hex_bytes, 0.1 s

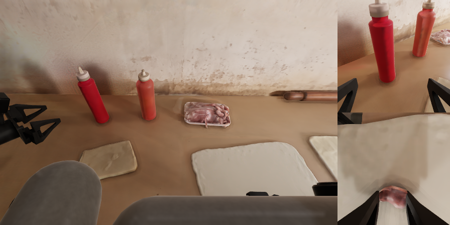R 213 553 104, -34 94 -4, -10 1 99, 33. L -384 389 367, 60 21 77, 78 1 -62, 89. Base. Camera 572, 0 72 70, 100 0 0

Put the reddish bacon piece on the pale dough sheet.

7FE8087FD7F77FF7FBACF800800800800800800031800800800
